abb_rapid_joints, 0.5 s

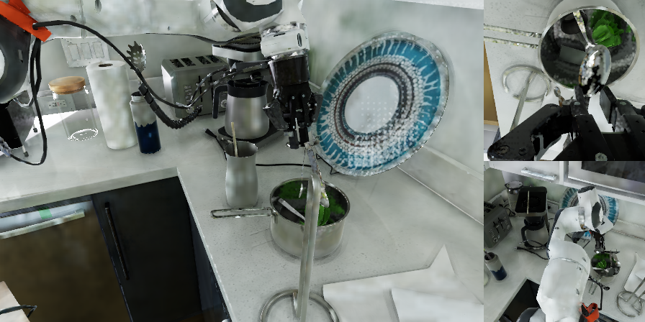R joints 3 32 -25 -65 -9 93 89, 652 -256 234, -15 -34 -93, 95 -32 -4, 23. Camera 142 -562 545, 63 57 -52, 66 -75 -2
MoveAbsJ [2.9,31.9,-25.0,-64.8,-8.8,92.9,89.4], vmax, fine, tool0;
g_MoveTo 22.7;

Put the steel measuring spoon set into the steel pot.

MoveAbsJ [1.2,35.4,-24.9,-60.3,-7.7,93.7,89.8], vmax, fine, tool0;
g_MoveTo 0.3;
